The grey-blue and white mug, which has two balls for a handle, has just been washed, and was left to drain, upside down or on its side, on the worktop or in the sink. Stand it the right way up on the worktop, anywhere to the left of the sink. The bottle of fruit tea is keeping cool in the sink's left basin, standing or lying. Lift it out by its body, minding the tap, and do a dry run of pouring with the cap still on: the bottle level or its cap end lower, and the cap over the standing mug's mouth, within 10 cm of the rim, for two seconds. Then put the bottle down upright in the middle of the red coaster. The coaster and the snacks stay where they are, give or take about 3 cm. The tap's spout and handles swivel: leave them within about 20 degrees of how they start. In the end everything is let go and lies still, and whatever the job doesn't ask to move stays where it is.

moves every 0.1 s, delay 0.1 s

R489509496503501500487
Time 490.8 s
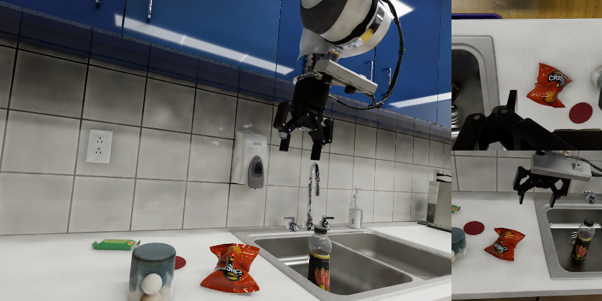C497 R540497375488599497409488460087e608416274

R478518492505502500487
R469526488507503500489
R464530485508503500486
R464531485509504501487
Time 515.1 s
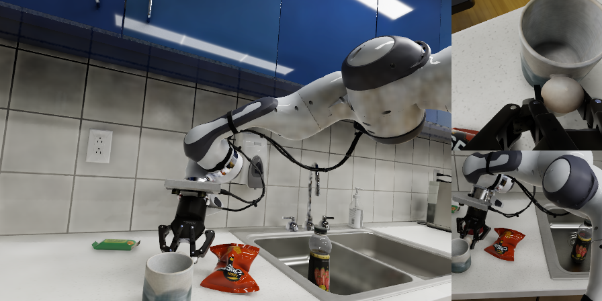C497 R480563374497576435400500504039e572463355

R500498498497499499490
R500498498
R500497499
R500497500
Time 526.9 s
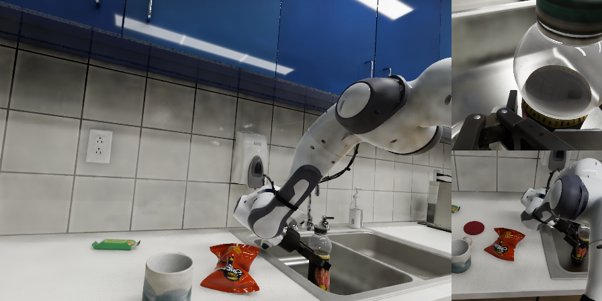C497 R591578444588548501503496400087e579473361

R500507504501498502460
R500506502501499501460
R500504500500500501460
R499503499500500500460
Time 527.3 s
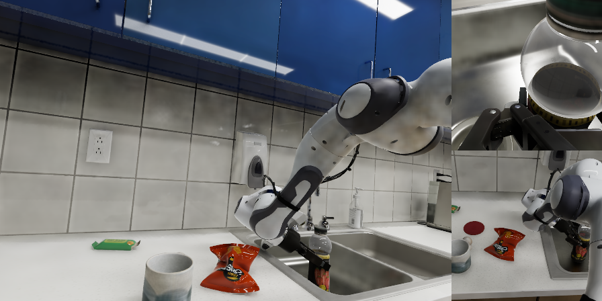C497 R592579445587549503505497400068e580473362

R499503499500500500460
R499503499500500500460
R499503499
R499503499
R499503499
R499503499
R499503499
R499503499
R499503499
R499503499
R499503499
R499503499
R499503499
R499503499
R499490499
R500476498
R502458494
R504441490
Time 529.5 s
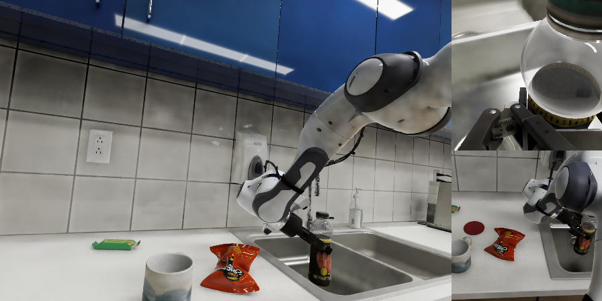C497 R593561445587549505507499400068e582459356

R512428464497502500490
R507427461498502502490
R501426459500502504490
R490432458502502508490
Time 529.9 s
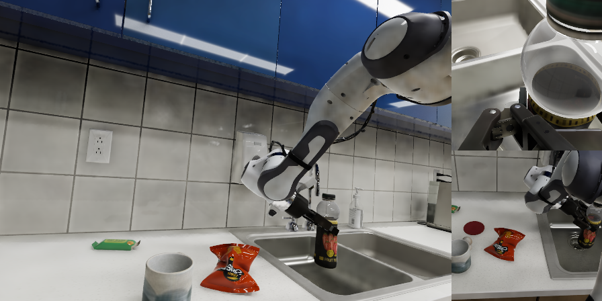C497 R594545439586550505506499400068e585445348

R481440458504501511490
R472455460505500515490
R466466463507500517490
R471475468507500516490
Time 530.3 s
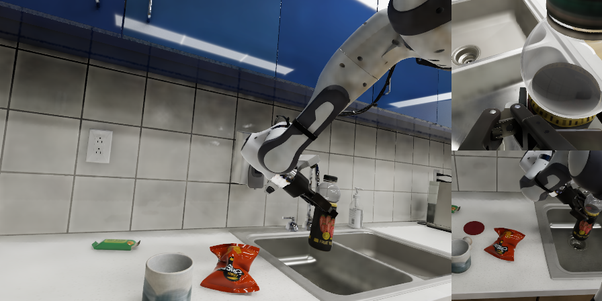C497 R585533430579560509507505400068e587434337

R470480470507501516490
R467483471508502517490
R468484473508502516490
R466484473508502516490
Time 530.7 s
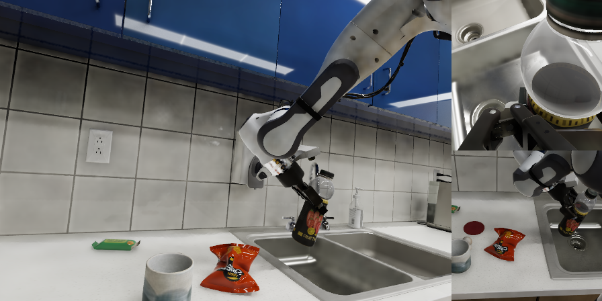C497 R573531425569571514507513401068e588427328

R464484472508502517490
R465484473507502517490
R464484473507502516490
R463485473508502516490
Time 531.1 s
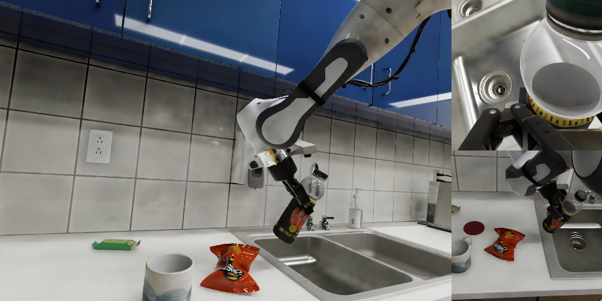C497 R562530420558579519505520402068e588424321

R462486473508502516490
R461487472507502516490
R460487472507502516490
R459487472507502516490
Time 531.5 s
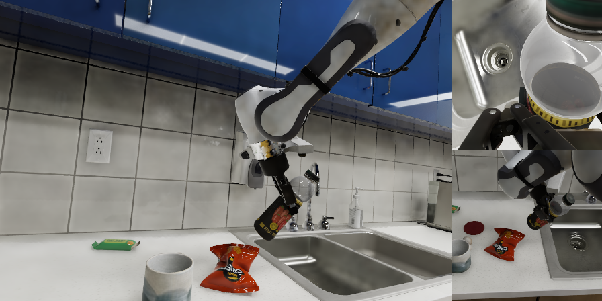C497 R548530414543587526501528404068e589420314

R473487478505503511490
R473488479505503511490
R469489479506503512490
R462490477506502514490
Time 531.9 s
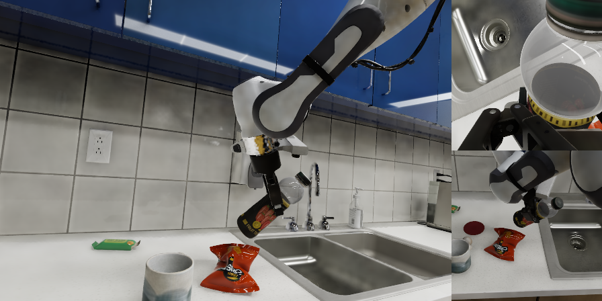C497 R538531409534589530498532405068e588419310

R471489480505502511490
R470488479505502511490
R468487479505503512490
R462488478506503514490
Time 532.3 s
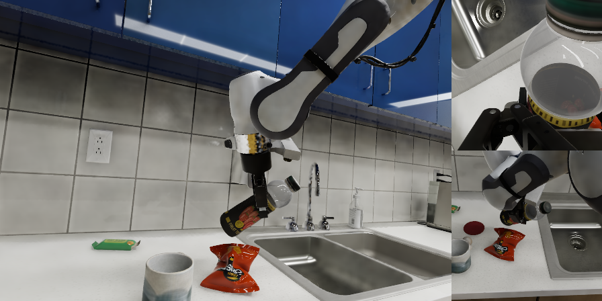C497 R527532405523591534494536407068e588418307

R472488481505503511490
R471488481505502511490
R468488481505502512490
R463488480506502514490
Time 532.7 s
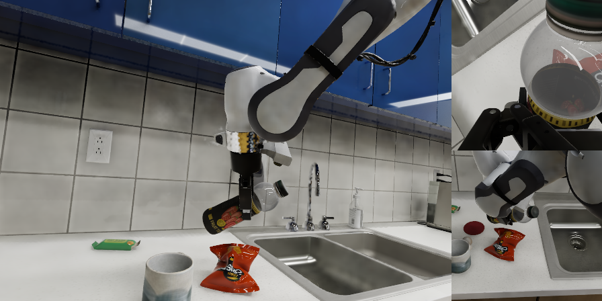C497 R515533399511592538489539409068e587418305

R472487484505502511490
R472487484505502511490
R469487485506502511490
R463488484508502513490
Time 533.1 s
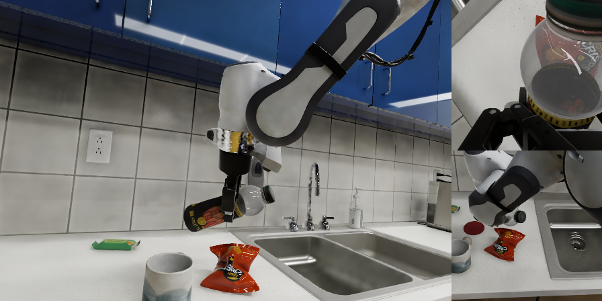C497 R504533394499591541483540410068e586418305

R472488487506502510490
R470490487506502511490
R466491488506502512490
R460493487506501514490
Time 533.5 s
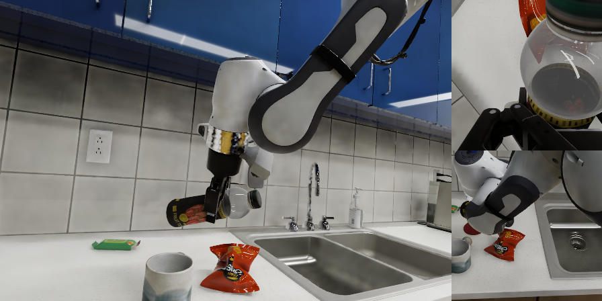C497 R494532389489588546478543412068e586418304

R468494490505501510490
R466495490504501511490
R462494490505502513490
R455493490506502515490
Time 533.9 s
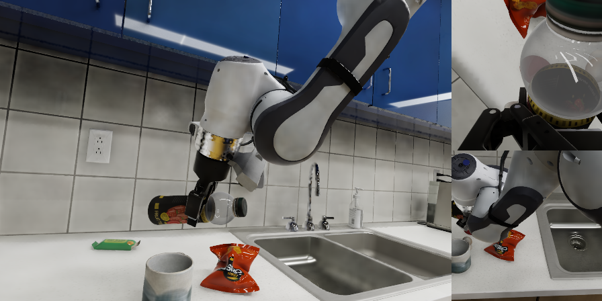C497 R484534383479584549474544414068e584419307

R463492495505502512490
R460492497505502512490
R457491498505502514490
R453491498506501516490
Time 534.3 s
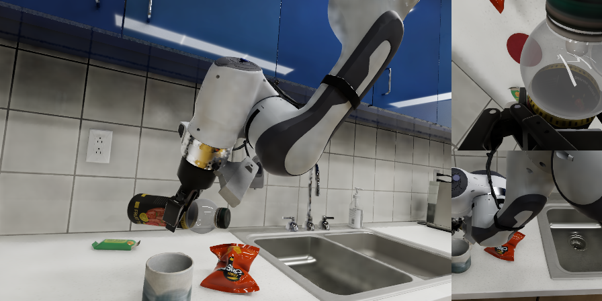C497 R476535378470580552469543415068e581420309

R460491500505501513490
R462491502504502512490
R465490504504502511490
R467488505505502510490
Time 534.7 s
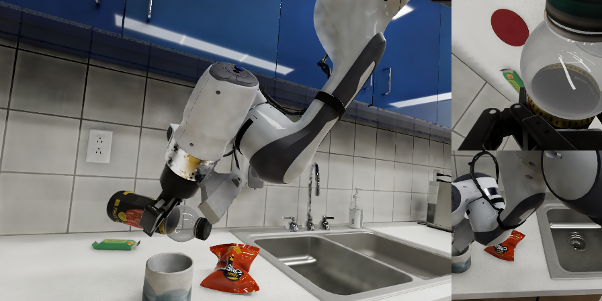C497 R465537373460574554464541416068e577423313

R471488507505502509490
R475487509505502508490
R478486511505503507490
R480486512505503506490
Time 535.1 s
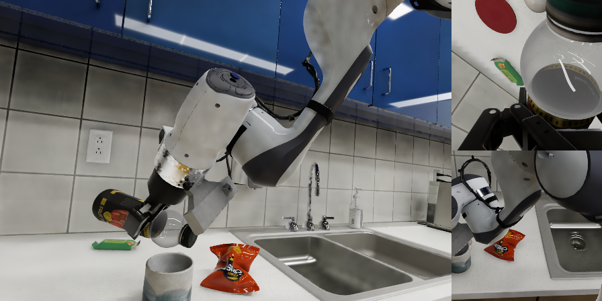C497 R460538371455571554462539416068e575425315

R480485511506503505490
R481485511506503505490
R481485510506502506490
R483485511505502505490
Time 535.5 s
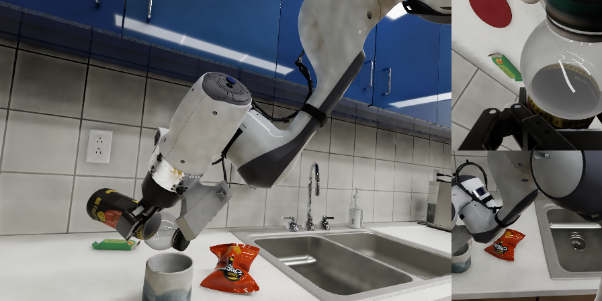C497 R457538370452569555461539417068e574426316

R486484512505503504490
R488484514505503503490
R489483513505503503490
R489483513505502503490
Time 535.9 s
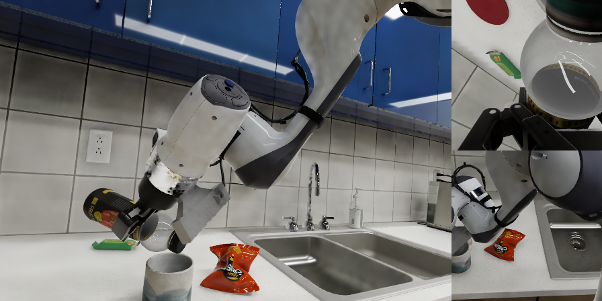C497 R456539370452568555460538417068e573426317

R490483513505502502490
R491486510504502502490
R495491507502501501490
R498496504
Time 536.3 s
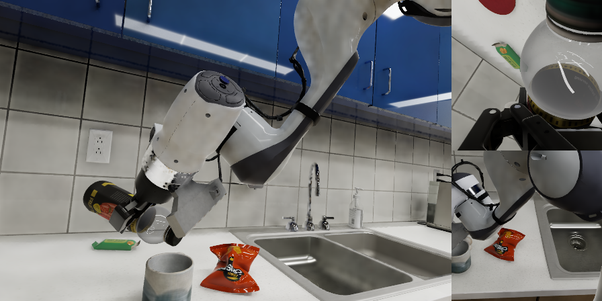C497 R453535373451565558458541419068e573426316

R501499502
R502501501
R502501499
R501501499
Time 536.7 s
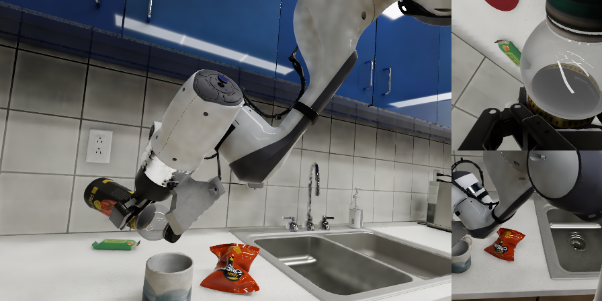C497 R453534374451565559458541419068e572426316

R501501498
R501501499
R501501499
hold
R501501499
R501501499
R501501499
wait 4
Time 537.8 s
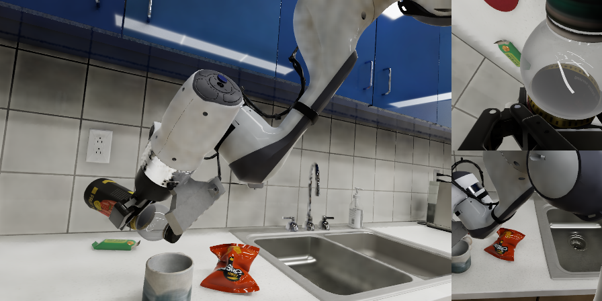C497 R453534374451565558458541419068e572426316

hold
hold
hold
hold
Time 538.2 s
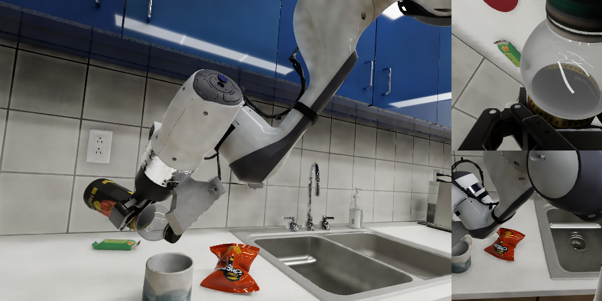C497 R453535373451565558458541419068e572426316

hold
hold
hold
hold
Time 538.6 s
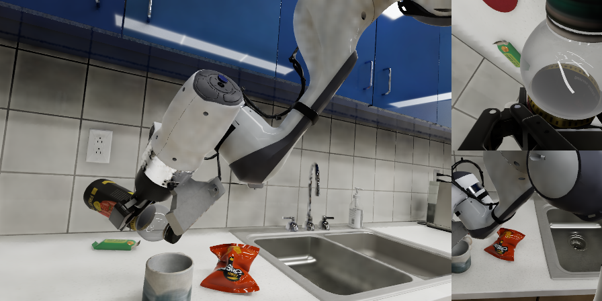C497 R453535373451565558458541419068e572426316

hold
hold
hold
hold
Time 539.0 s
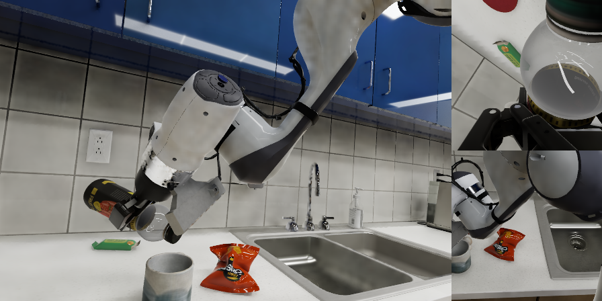C497 R453535373451565558458541419068e572426316

hold
hold
hold
hold
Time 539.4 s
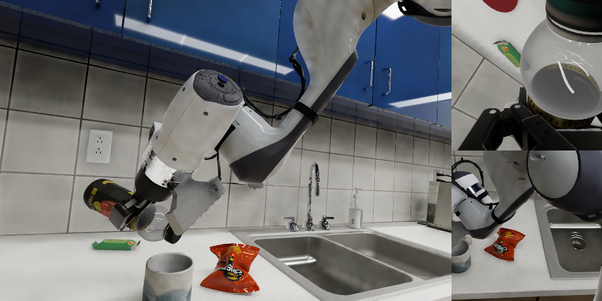C497 R453535373451565558458541419068e572426316

hold
hold
hold
hold
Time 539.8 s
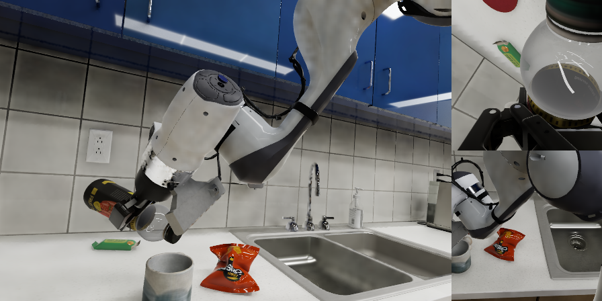C497 R453535373451565558458541419068e572426316

R503493506503499493490
R506487512506497486490
R508481518508495480490
R508475522510495477490
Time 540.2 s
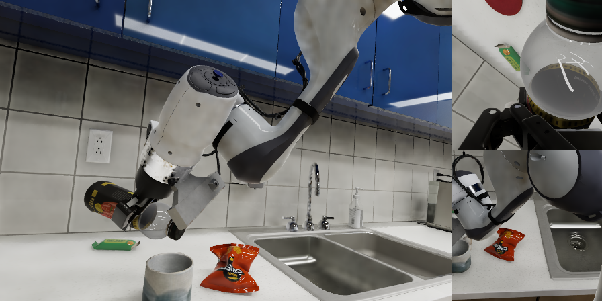C497 R455534375456569558463545418068e573426316

R508474523511494476490
R508475522511494475490
R507479520510493475490
R506482518509493474490
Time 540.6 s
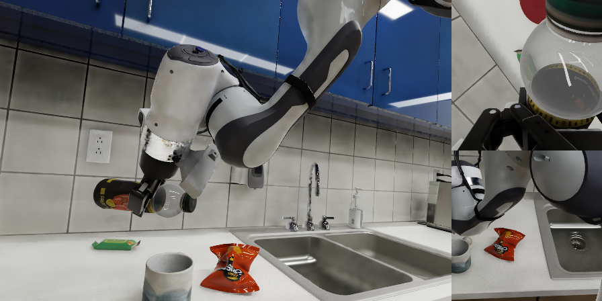C497 R458528382469573561481558421068e574425314

R505485518508493474490
R505487519507494474490
R503490519506494473490
R501494519505494473490
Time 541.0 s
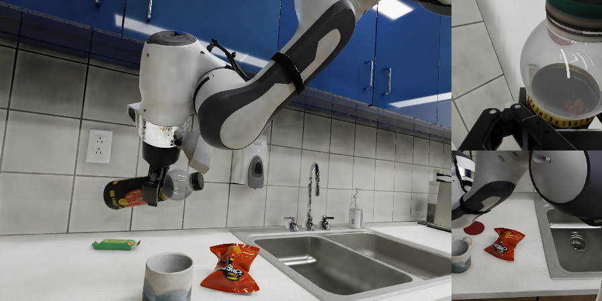C497 R462522388486574566506567426068e573425313

R499497519503494473490
R498499519503494474490
R498500520502494474490
R498500520501494473490
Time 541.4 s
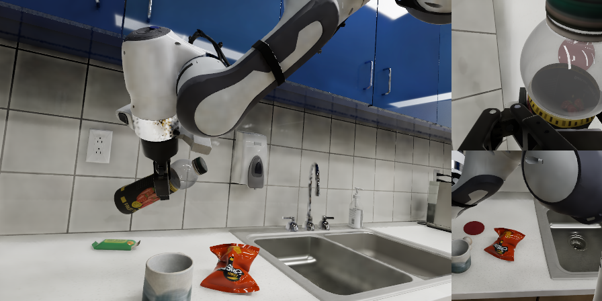C497 R465520393499573568527566430068e570427315

R499499520500495473490
R498498521500495473490
R498498521500495473490
R499498522500495473490
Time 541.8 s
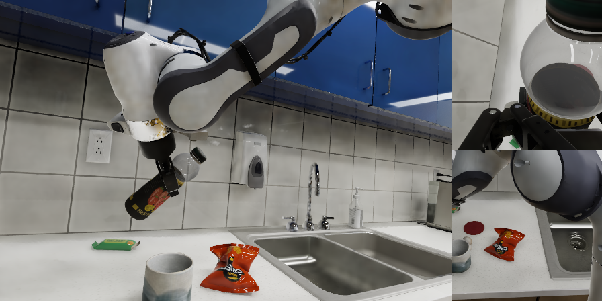C497 R468519399515571569551554433068e565431319

R499498523500496473490
R499497524500496474490
R499498525500496474490
R499498526500496473490
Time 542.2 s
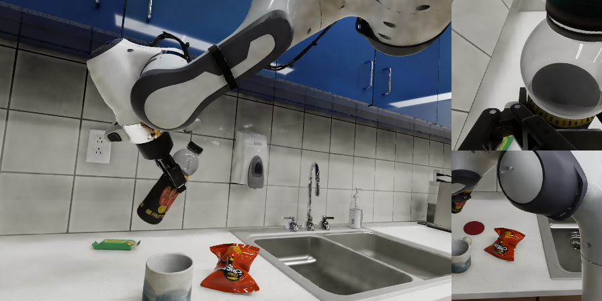C497 R470518404529567568567536436068e559437322

R499507526500497474490
R498517525501497475490
R497530523501498479490
R497539521501499482490
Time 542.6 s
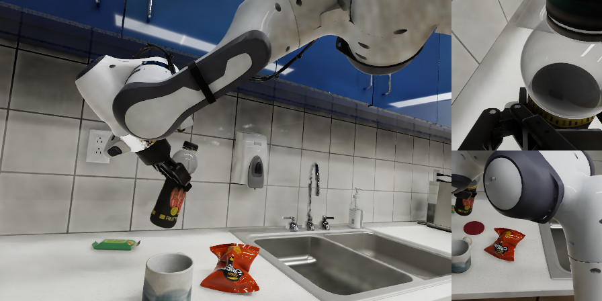C497 R472521409540561568576519438068e553444324

R497539518502499485490
R497534516503500488490
R496527513503500490490
R496520511504501492490
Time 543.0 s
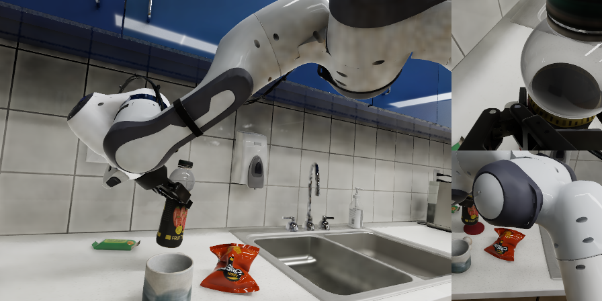C497 R473535413547557567580505440068e546453328

R496514510504501493490
R496510509504501494490
R496508508504501495490
R497507508505501496490
